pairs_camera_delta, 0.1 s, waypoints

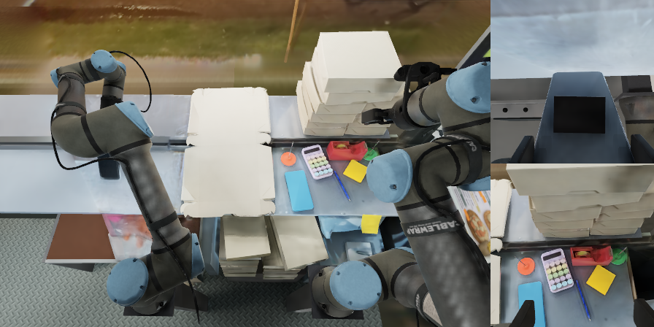R 364 -111 708, 4 -1 100, 100 2 -4, 88. L -544 -86 1061, -5 99 -9, 100 5 -5, 85. Camera 1004, -2 -50 -87

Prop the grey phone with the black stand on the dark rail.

L: position x=+1 y=-19 z=+23 rotation rx=-0.7 ry=-0.3 rz=+0.1 grip=-11
